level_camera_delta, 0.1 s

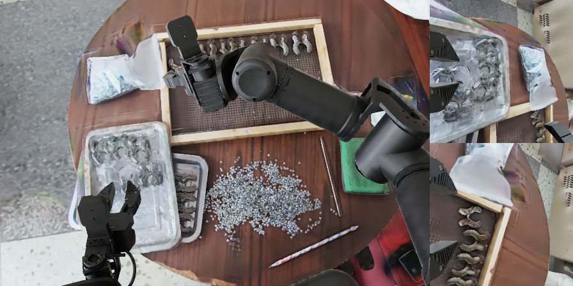R -64 939 471, -24 83 50, 90 0 44, 70. L -209 967 192, -7 69 72, 100 1 10, 31. Camera 1031, 0 96 30, 100 0 0

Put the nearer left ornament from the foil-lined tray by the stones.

R500500500500500500501 L502521501499501498498
